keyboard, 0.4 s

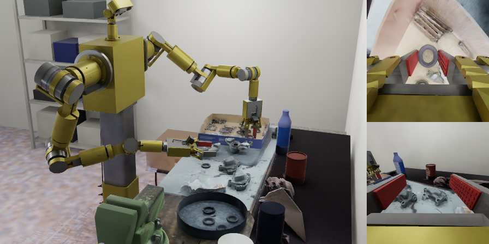R 127 722 1643, 98 11 15, 14 6 -99, 81. L 355 844 2092, -1 100 1, -93 0 -36, 39. Camera 879, 0 34 94, 100 0 0

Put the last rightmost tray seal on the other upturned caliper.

R> z2 L> r24
